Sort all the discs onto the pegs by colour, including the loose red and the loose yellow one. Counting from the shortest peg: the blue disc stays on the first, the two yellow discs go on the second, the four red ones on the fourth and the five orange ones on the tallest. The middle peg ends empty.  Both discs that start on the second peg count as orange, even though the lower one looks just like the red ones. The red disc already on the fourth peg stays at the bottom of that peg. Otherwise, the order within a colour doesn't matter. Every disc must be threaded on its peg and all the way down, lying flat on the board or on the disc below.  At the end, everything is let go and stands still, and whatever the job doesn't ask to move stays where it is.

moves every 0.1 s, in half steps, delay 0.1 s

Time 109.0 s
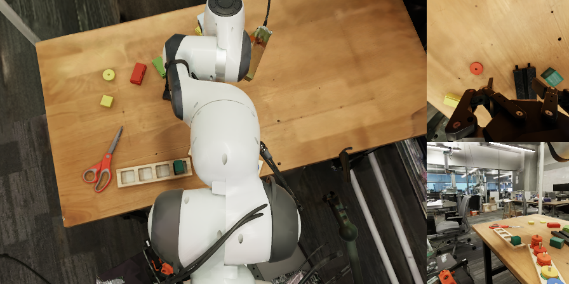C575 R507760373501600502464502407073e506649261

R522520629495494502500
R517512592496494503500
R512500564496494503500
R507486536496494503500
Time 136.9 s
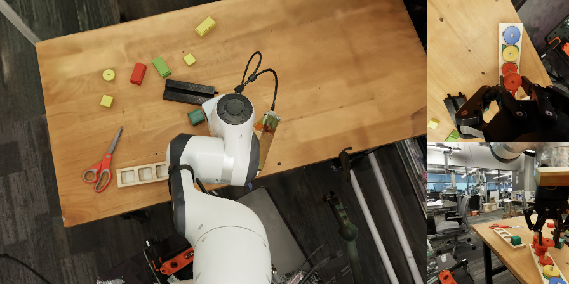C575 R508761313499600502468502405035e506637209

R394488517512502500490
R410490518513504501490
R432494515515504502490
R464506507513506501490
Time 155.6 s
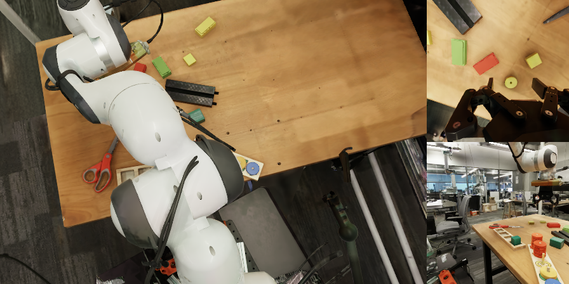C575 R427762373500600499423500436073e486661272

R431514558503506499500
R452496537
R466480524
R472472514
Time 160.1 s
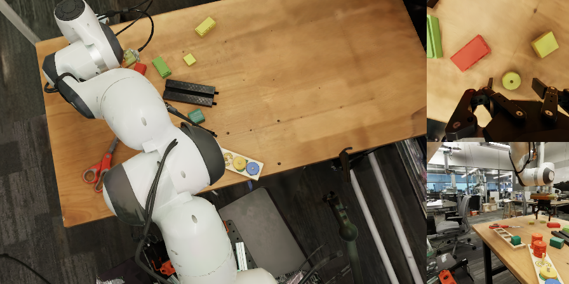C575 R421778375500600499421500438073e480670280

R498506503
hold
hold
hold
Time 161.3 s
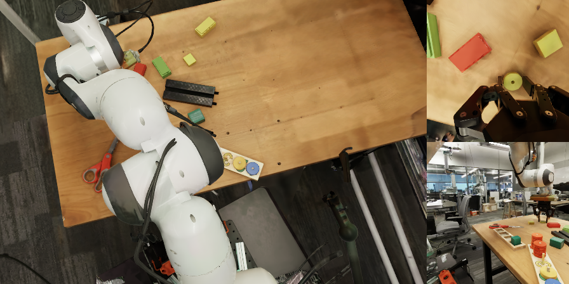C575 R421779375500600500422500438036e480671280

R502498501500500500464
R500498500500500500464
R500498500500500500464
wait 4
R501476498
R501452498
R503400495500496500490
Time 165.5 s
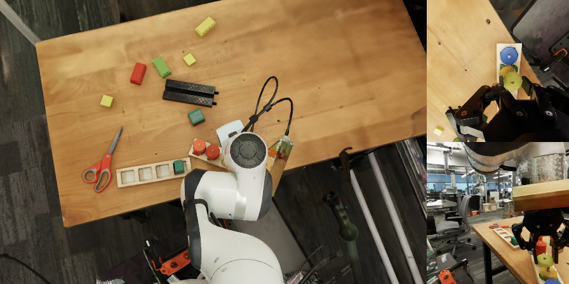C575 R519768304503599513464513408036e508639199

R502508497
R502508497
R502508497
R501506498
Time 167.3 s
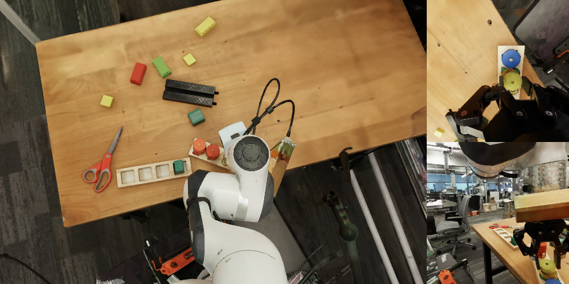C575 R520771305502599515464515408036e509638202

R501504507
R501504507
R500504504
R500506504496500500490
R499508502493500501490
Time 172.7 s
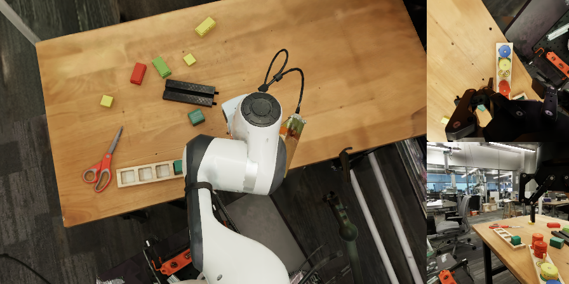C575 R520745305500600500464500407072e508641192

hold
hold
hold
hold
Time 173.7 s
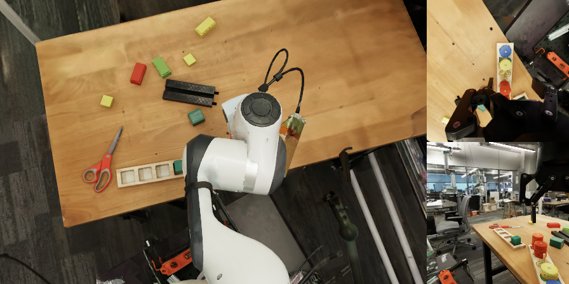C575 R520745305500600500464500407072e508641193

done
